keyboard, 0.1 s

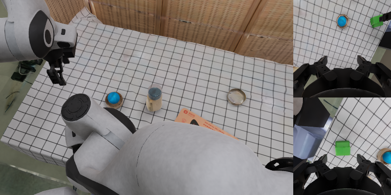R -127 759 207, 8 100 2, -26 0 96, 85. L -284 640 426, 1 100 -3, 5 -3 -100, 85. Camera 860, 0 89 46, 100 0 0

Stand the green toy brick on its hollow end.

R> x1
